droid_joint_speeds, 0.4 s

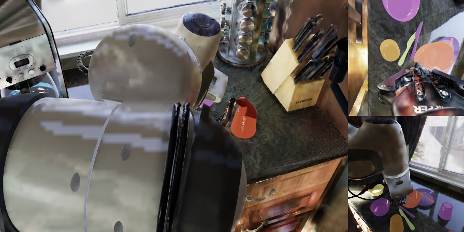R joints -16 -17 -12 -147 13 144 41, 436 -201 164, 27 7 -96, 95 17 28, 2. Camera -201 -12 860, 67 -20 -72, -29 -96 0

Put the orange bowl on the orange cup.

[-0.20, 0.15, 0.01, 0.16, -0.14, 0.06, 0.62, 1.00]
